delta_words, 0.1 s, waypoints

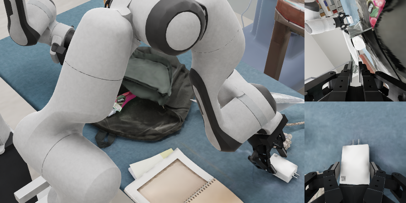R 356 963 797, 55 82 -16, -61 26 -75, 53. L -138 864 1166, 92 16 -35, 0 91 41, 11. Camera 999, 0 68 74, 100 0 0

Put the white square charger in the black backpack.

R left 10 up 30 near 10 tipnear 6 ccw 3 tipleft 4 close 40 L right 0 tipaway 0 close 11
